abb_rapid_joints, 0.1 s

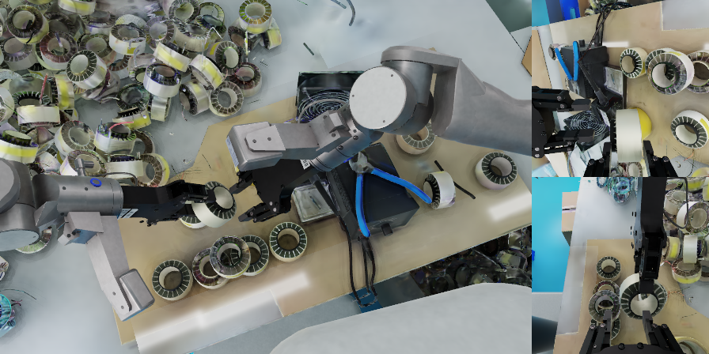R joints 69 53 -75 -120 51 42 37, 320 11 199, 0 71 -71, 100 0 1, 37. L joints -102 62 116 -111 15 -41 -23, 345 74 183, -1 -70 -71, -1 71 -70, 37. Camera 107 50 832, 35 -12 -93, -33 -95 0
T_ROB_R: MoveAbsJ [68.6,53.2,-74.9,-120.0,50.5,42.2,36.8], vmax, fine, tool0;
T_ROB_R: g_MoveTo 36.5;
T_ROB_L: MoveAbsJ [-102.3,62.2,115.9,-111.0,15.2,-40.9,-23.1], vmax, fine, tool0;
T_ROB_L: g_MoveTo 37.2;

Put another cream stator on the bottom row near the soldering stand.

T_ROB_R: MoveAbsJ [67.6,51.5,-75.7,-119.1,50.1,42.2,35.6], vmax, fine, tool0;
T_ROB_R: g_MoveTo 36.9;
T_ROB_L: g_MoveTo 0.0;
